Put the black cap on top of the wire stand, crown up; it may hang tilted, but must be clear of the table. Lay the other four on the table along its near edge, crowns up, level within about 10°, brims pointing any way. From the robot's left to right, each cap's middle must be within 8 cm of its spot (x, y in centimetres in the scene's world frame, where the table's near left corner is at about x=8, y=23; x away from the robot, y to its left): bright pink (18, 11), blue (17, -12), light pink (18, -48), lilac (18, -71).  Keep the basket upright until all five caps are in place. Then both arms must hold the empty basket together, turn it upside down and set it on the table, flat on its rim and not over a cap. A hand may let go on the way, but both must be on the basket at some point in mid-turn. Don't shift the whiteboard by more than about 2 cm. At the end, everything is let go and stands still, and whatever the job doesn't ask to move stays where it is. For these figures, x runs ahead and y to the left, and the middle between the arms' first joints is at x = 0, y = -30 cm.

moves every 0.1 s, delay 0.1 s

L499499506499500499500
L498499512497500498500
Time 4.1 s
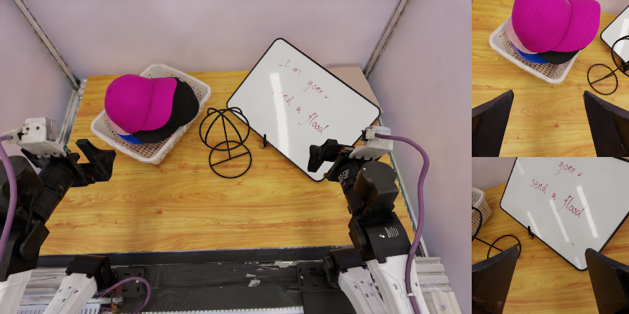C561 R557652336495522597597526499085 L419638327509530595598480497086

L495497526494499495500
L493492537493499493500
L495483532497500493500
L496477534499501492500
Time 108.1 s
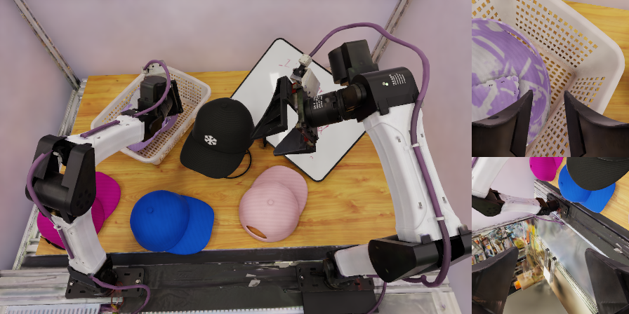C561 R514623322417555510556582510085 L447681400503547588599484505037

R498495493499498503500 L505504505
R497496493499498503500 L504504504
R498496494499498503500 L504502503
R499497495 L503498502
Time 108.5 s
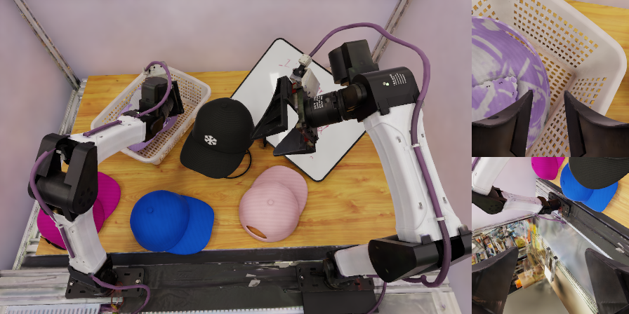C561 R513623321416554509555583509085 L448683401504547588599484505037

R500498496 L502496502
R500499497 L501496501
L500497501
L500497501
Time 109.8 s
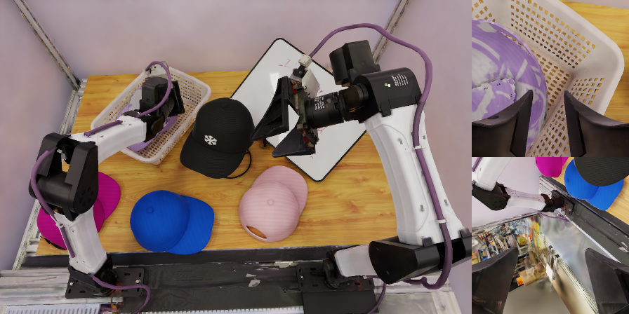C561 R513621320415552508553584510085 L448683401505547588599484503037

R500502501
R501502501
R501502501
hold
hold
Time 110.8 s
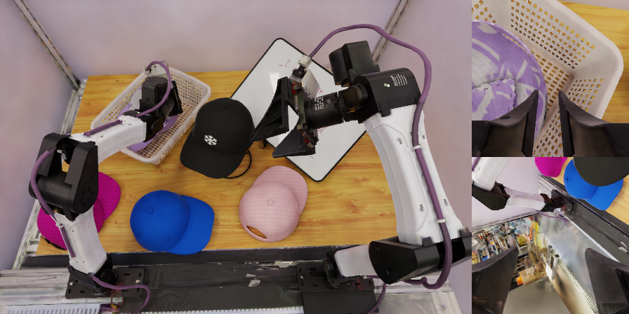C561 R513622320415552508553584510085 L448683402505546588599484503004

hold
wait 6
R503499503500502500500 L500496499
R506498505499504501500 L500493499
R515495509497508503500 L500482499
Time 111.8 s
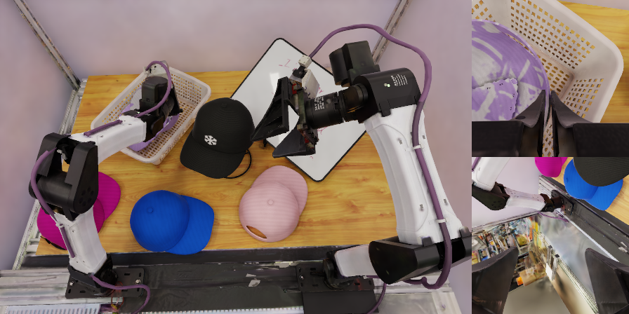C561 R514622321415552509553584509085 L448682402505547588599484503004

R521492512495511505500 L500470498501500499496
R526489512493512507500 L501456496504500498496
R525486510491512509500 L501444494506500497496
R521485507491510509500 L502442494508500497497
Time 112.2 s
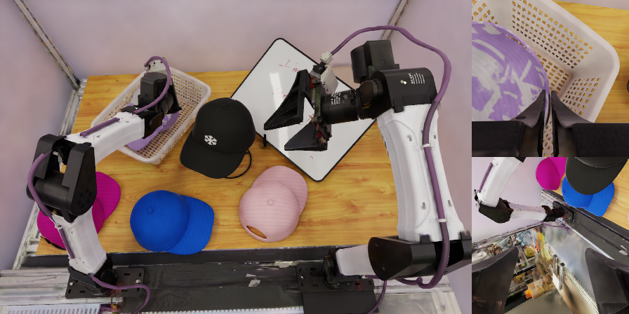C561 R522621326416551519551586497085 L448677400505548588599484503004

R519484507492509510500 L505439493509500495497
R519482506494509510500 L506441491510500494497
R520481506494510510500 L506443489510499493497
R513483503496506508500 L507454491508499495497
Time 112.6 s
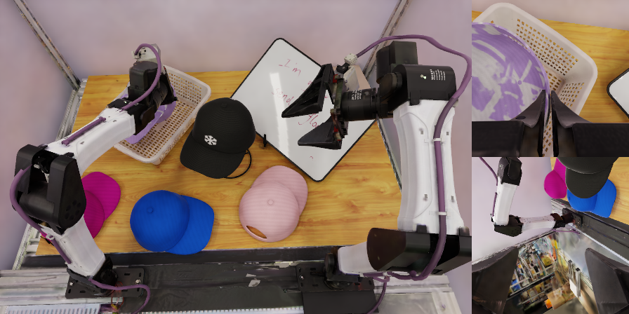C561 R530619330416547527545588484085 L448662399506541591598480503004

R510483503496505508500 L510453489508499493497
R509484503496505508500 L511451487509499492497
R512484504496506508500 L511447484509499491497
R510485503497505507500 L508453487509498492497
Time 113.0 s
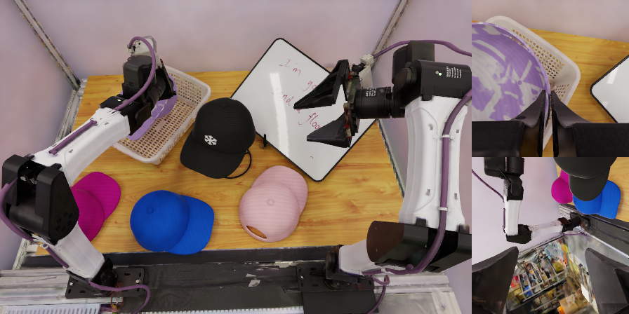C561 R534618332416545530540589478085 L450653396508537593597476501004

R506486502498503506500 L509451486509498491497
R502487501498502506500 L510451484509498489497
R502488501499502506500 L513449481508498488497
R501488501499501505500 L510455484508498490497
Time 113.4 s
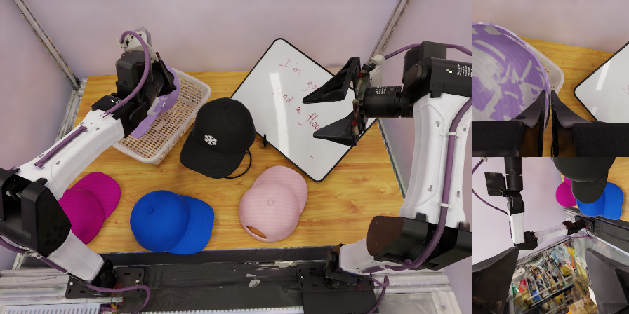C561 R537616333416544533536590474085 L454642391511530595595468500004

R500489500499501505500 L510452482508498488497
R498489500499500505500 L510453481508498487497
R497490499500500504500 L513452477507499486497
R497490499500500504500 L511458482507499488497
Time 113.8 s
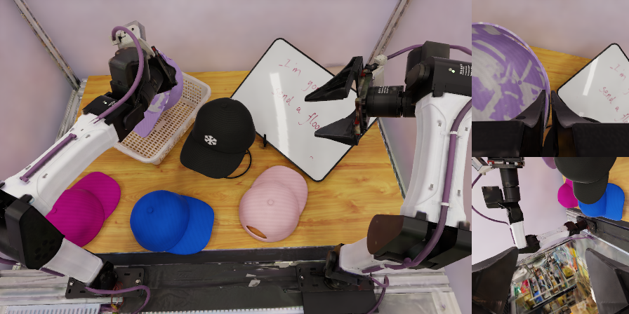C561 R538616334416543534535590474085 L457632386513525596592460498004

R498490499499500504500 L511456480507499487497
R498491499500500503500 L510456478507498486497
R498493499 L513455474507499485497
R499497499 L511460478506499487497
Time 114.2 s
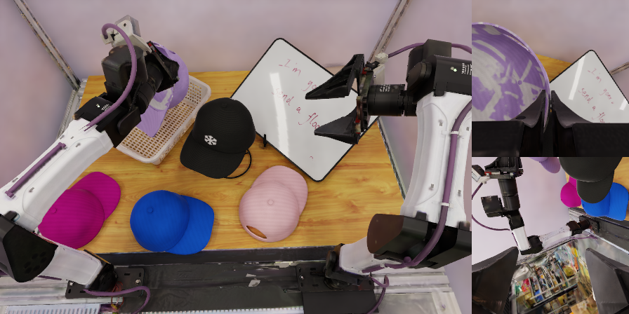C561 R538614334415541534534591474085 L461623381515519597587451496004

L509458477507499486497
L508458476506499485497
L511458471506500484497
L510464476505500486497
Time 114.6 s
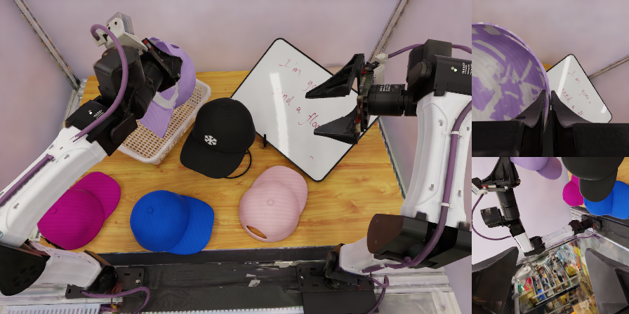C561 R537613333415540534532591473085 L466612372519512598580440492004

L509462475505500485497
L509463474505499484497
L512462469505500483497
L510467474504500486497
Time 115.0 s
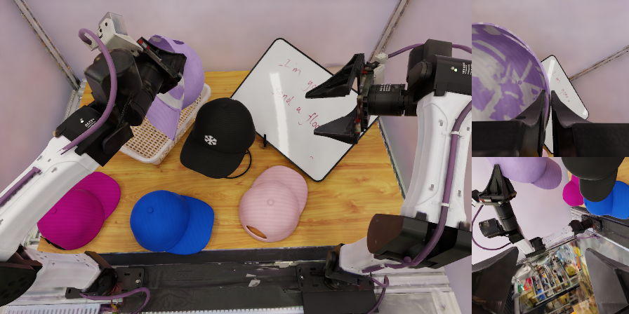C561 R537613333415540534532591473085 L470605366521506598573432489004

L507467474504500485497
L507467473504500484497
L511467467504501482497
L510472472503501485497
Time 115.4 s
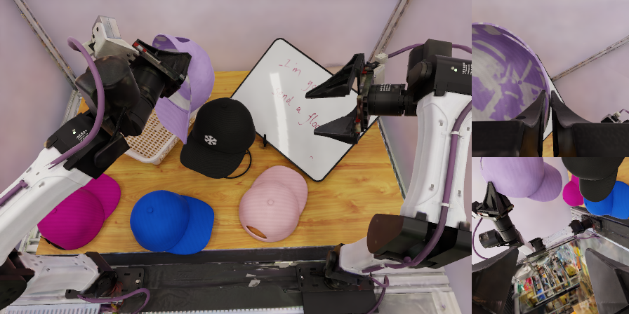C561 R537613333415540534532591473085 L475596356524500597562423484004

L509474472503501483497
L510476471503500482497
L514475465503501480497
L520482460502503478497
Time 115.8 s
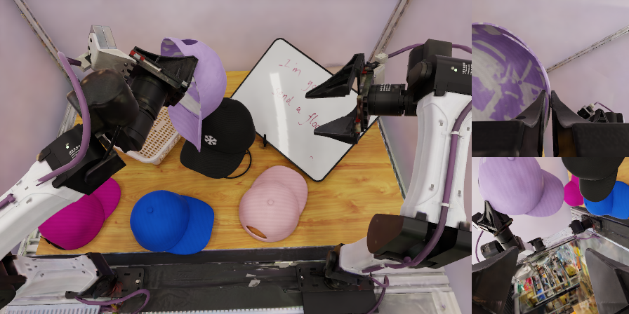C561 R537613333415540534532591474085 L480589346527494596551416480004

L520492462501504478497
L520502466499503480497
L523512470498504481497
L523516471498505481497
